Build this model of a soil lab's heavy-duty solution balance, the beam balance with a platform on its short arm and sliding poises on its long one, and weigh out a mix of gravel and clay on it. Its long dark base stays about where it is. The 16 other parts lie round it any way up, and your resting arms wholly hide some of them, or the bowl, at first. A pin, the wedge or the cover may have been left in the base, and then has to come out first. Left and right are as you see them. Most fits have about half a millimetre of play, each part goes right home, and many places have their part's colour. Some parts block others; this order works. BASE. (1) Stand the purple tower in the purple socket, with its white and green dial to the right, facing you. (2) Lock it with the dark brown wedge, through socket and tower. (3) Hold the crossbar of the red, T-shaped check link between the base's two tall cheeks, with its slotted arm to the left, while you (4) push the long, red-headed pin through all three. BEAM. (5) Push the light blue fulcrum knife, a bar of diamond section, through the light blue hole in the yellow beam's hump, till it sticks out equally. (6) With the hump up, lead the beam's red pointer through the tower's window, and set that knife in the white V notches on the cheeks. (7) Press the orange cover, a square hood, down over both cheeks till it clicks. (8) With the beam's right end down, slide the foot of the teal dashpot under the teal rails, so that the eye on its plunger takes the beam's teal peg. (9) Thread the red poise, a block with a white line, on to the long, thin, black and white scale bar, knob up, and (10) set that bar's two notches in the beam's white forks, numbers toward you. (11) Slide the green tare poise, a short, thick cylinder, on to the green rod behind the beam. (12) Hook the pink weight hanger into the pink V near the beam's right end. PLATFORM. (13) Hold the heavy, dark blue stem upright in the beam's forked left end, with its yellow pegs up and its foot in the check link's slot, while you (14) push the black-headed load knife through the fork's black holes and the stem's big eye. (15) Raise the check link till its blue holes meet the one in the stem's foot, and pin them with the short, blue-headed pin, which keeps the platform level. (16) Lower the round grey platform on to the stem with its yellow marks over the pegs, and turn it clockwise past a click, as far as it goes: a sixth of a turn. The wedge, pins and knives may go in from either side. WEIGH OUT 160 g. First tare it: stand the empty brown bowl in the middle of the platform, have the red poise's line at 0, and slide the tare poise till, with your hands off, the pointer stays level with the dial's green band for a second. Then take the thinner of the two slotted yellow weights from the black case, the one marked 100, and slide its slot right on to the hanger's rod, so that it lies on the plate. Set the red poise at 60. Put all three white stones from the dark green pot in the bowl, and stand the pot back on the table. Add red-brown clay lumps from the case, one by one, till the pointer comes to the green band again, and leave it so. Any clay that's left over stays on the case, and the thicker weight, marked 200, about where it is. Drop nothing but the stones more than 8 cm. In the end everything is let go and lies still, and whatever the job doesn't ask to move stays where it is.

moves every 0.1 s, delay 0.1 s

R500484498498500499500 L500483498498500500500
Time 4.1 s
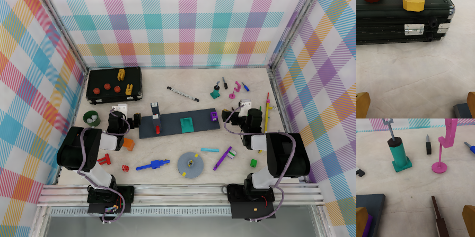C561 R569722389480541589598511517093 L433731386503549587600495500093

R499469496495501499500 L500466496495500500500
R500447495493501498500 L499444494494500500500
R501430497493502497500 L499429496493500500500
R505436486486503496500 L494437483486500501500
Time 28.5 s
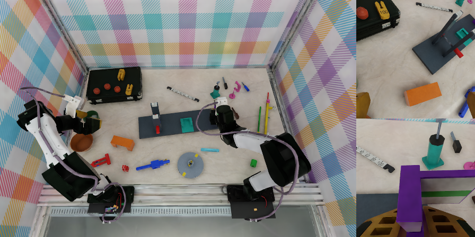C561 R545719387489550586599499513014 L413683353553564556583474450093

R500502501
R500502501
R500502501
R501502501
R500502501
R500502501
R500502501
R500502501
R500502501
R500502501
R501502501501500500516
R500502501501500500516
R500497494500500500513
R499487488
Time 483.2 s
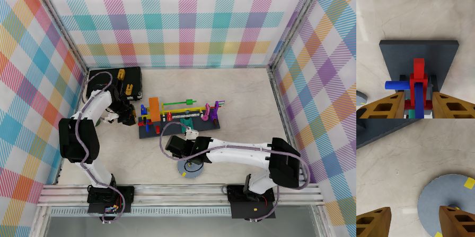C561 R504719330481590540596526487046 L447718371536593504486501599026

R517514478492495484500
R513512484493496487500
R512512486493497488500
R511510487494498489500
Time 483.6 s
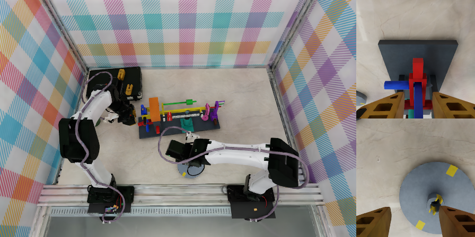C561 R508722325489593534598515490046 L447718371536593505486501599026

R510510487494498489500
R509509487494498490500
R509509489495498490500
R509508489495498491500
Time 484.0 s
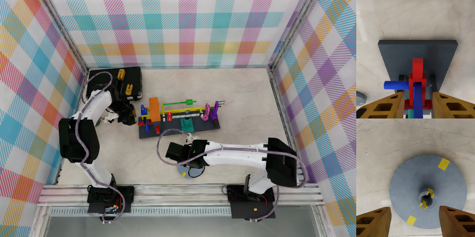C561 R510723323494595531599509492046 L447718371536593505486501599026

R509509488495498491500
R508508490495499491500
R508507492496499492500
R507507494496500493500
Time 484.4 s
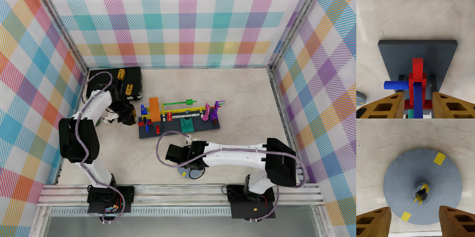C561 R512724321496596529600506493046 L447718371536593505486501599026

R505505495497500494500
R505505495497500494500
R505505495497500494500
R504504496497500495500
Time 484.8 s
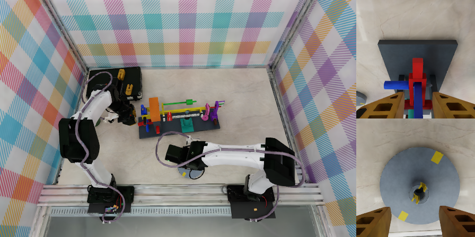C561 R512725320499596528600503493046 L447718371536593505486501599026

R503502497498500497500
R502500498
hold
hold
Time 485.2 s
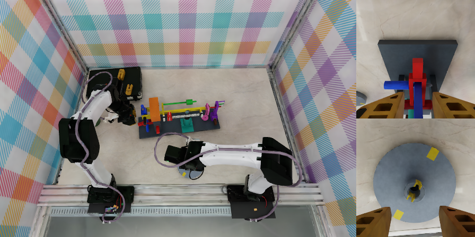C561 R513726319502597526600500493046 L447718371536593505486500599026

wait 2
R499503502
R499505503
R500508504
R499511505
R499513505
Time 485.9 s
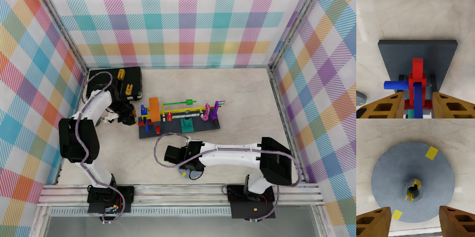C561 R513726319503597526600499493046 L447718371536593505486500599026

R499515505
R500517505
R501518506
R501518507
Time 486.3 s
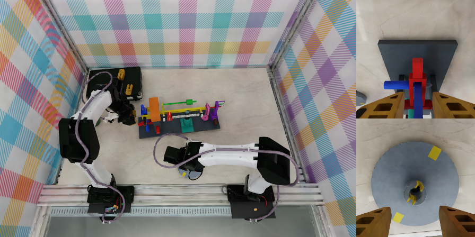C561 R513728319503597526600499493046 L447718371536593505486500599026

R501518508
R501517507
R501517507
R501515506
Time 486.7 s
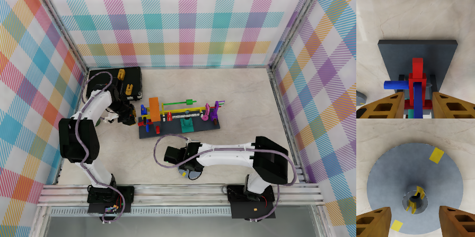C561 R513731320503597526600499493046 L447718371536593505486500599026

R502515506
R502515506
R502514506
R502512505
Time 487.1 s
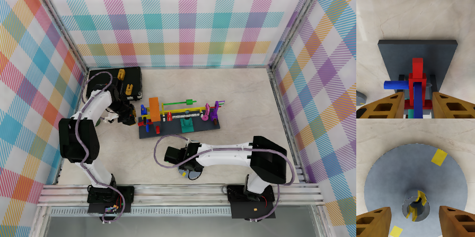C561 R513734321503597526600499493046 L447718371536593505486500599026

R502509505
R503508504
R503508504
R504508504
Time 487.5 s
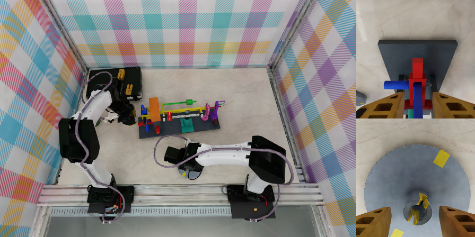C561 R513735321502597526600500493046 L447718371536593505486500599026

R503507503
R500504502
R499501501
hold
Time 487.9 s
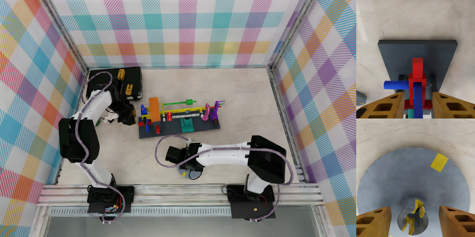C561 R513736322502597526600500493046 L447718371536593505486500599026

hold
hold
hold
R501500500500501500460
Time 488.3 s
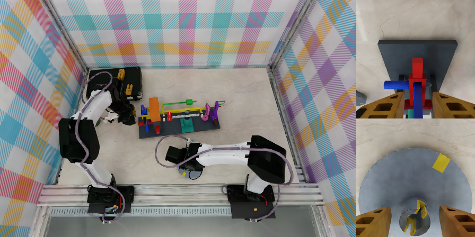C561 R513736322502597526600500494046 L447718371536593505486500599026

R501500500500501500460
R501500500500501500475
R500500500500501500475
R500500500500500500475
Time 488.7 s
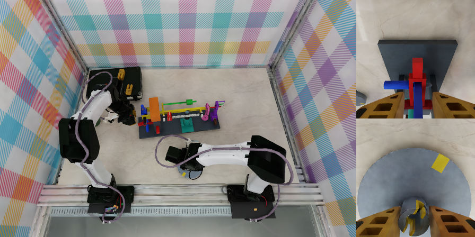C561 R513736322502597526600500494025 L447718371536593505486500599026

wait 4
R500496500
R500492500
R501487500
R501483500
R500474500 L502490493504502498500
R499466501501500502490 L504481487507504495500
R493459504501501508490 L506471478511506491500
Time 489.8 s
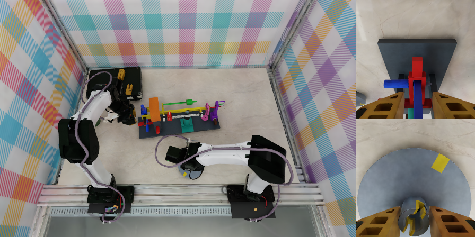C561 R514735322503597525600498494026 L447716371537593507486498599026

R491457506502501514490 L508468473512508489500
R489460508502501518490 L509469471512509488500
R486463508502500520490 L510470472512510487500
R486472506501499517490 L509480475509509489500
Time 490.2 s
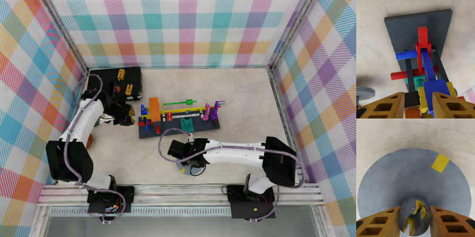C561 R512726324493596526599510491026 L449702364546587520491482598026

R483474507502498520490 L510482476510510489500
R480473508502498523490 L512482475512511488500
R477467510503499528490 L513482477515511487500
R472461513504499532490 L514481481518511487500
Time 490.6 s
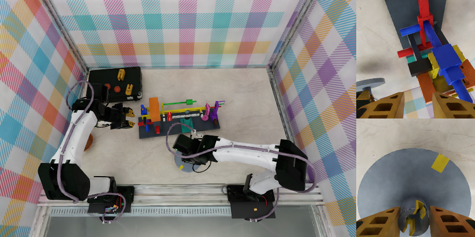C561 R511721325479594526596524489026 L452694356556578528497469595026

R469460513505498533490 L514482487521511487500
R468459513505498533490 L515483492523512487500
R467457513505497534490 L515482495524512487500
R466454513506497535490 L515480496525512487500
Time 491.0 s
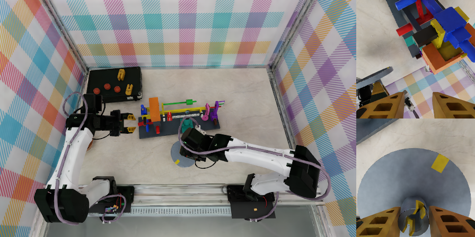C561 R506715329458586528587547487026 L455688349567565536500451587026

R466451513506498536490 L514478496526511487500
R466448513507498537490 L514477495527511488500
R466445514507498538490 L514476495527511488500
R466442514507499539490 L514475496527512488500
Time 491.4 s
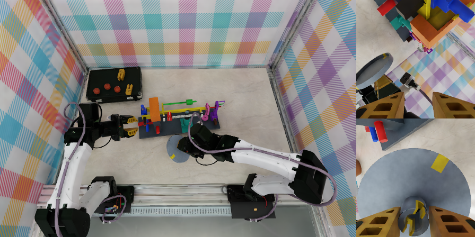C561 R501710332439573529573567486026 L459682345577548543501433574026

R466439514507499540490 L514476495527512487500
R467436513508499541490 L514475494527512487500
R469432513508499541490 L514474493527511487500
R470430513509499541490 L514471493528511487500
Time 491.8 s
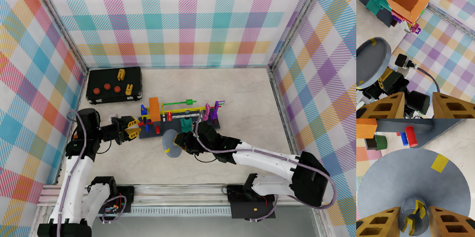C561 R496705336423555532553583484026 L463677342585529544499417556026

R473431512509498539490 L516475498523509490500
R476438510509498535490 L518480502517507493500
R480444507508498531490 L517484504513506495500
R484447505508498527490 L513491507509502496500
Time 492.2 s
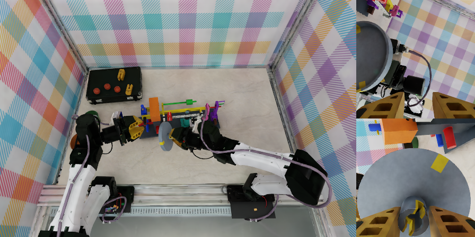C561 R490696340412534534530594485026 L467670339591512541495408539026

R488452502508498522490 L509497511506499498500
R492457501508498517490 L508500513504498499500
R494462500508498514490 L508502515503497499500
R495467499507497512490 L508503515503497499500
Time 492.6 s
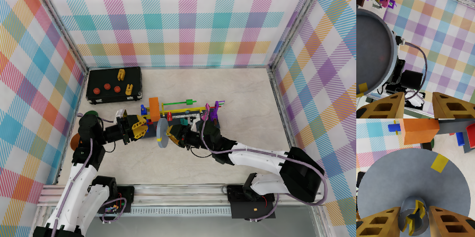C561 R488692341409524535520597486026 L471668339592508537494406535026

R495469499507497511490 L507503514503497499500
R495470499506498510490 L504503512502497500500
R496473499506498509490 L501503511502496500500
R496476499505499508490 L500502510502497500500
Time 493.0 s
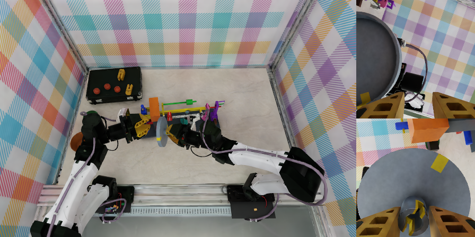C561 R487689341408520535516598488026 L473668340592508537494406535026

R497480499505499507490 L501502509502497500500
R498484500504499505490 L501502508502498500500
R499489500502500503490 L501502507502498500500
R499494499 L500501505
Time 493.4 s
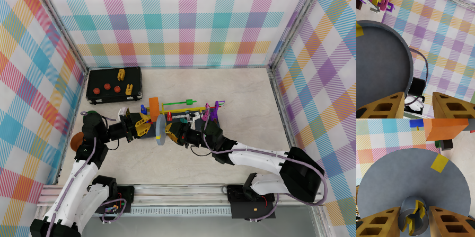C561 R486685341407513534511599491026 L473669341592508539493406534026

R500496500 L500500502
R500496501
R500496502
R500496501
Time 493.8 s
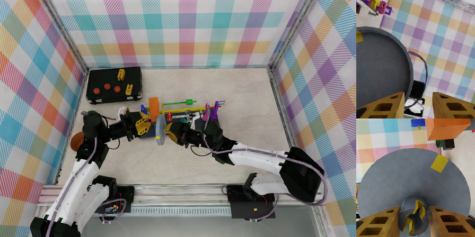C561 R486685341407513534511599491026 L473669342591507540493406533026

R500496501
R500496501
R501497501
R501499501
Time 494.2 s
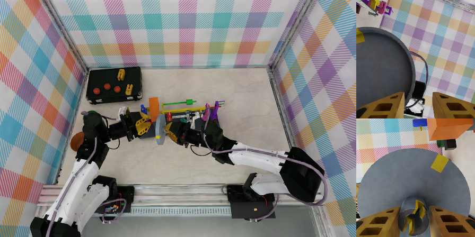C561 R486684341407512534510599492026 L473669342591507540493406533026

hold
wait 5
L502501501
L504502502
L506502504
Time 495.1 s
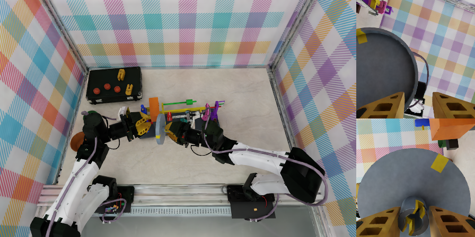C561 R486684341407512534510599492026 L473669342592507540493406533026

L506501506
L506500508
L506498508
L507497508502498499500
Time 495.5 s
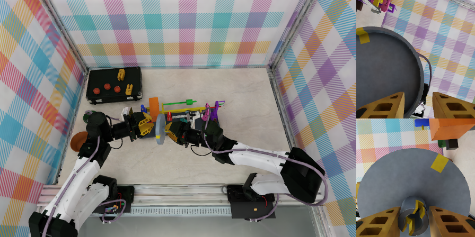C561 R486684341407512534510599492026 L476670343592508538494407535026

L507496507502498499500
L507495507502498499500
L506495508502498499500
L504494507503498499500
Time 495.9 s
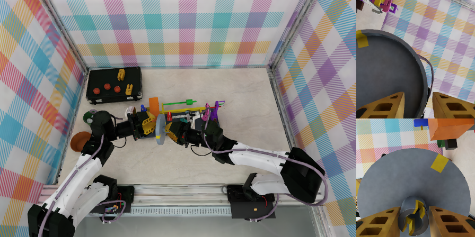C561 R486684341407512534510599492026 L479672344592509538494407537026

L504492507504498498500
L505492507504498498500
L504493506503498499500
L502494505503498499500
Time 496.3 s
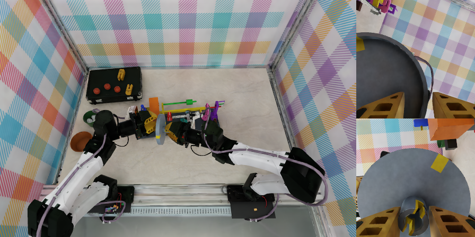C561 R486684341407512534510599492026 L480672345592509538494407537026

L500493504503498499500
L499493503503499499500
L500493503503499499500
L500493503
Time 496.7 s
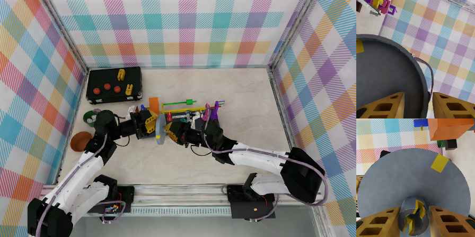C561 R486684341407512534510599492026 L481672346592509539494407536026

L500494503
L500495502
L500495501
L500496500
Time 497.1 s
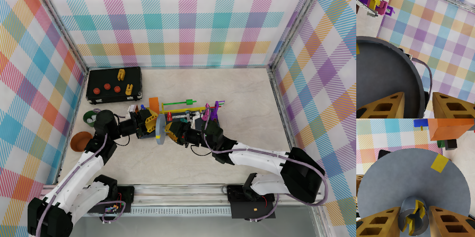C561 R486684341407512534510599492026 L481671346591508540493406535026

L500497500
L500497500
L500497500
L500497500
L500497500
L500497500
L500498500
hold
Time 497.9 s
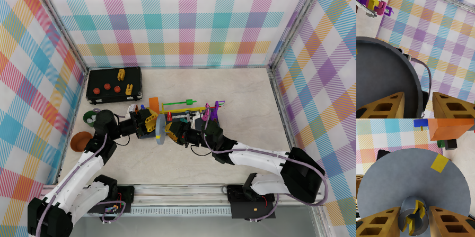C561 R486684341407512534510599492026 L481671347591507540493406534026

hold
hold
L500499500500500500474
L500500500500500500474
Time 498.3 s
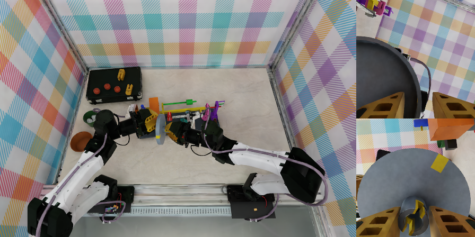C561 R486684341407512534510599492026 L481670347591507540493406534017

L500500500500500500492
hold
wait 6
R500501500501500499518
R500501500501500499518
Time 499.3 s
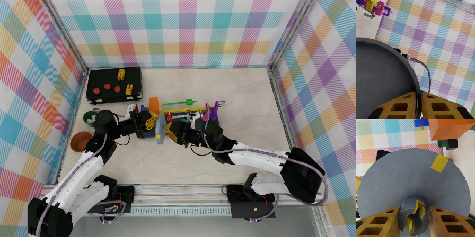C561 R486684341407512534510599491026 L481670347591507540493406533004

R505500498501500500516
R510500496
R519499492
R524504489
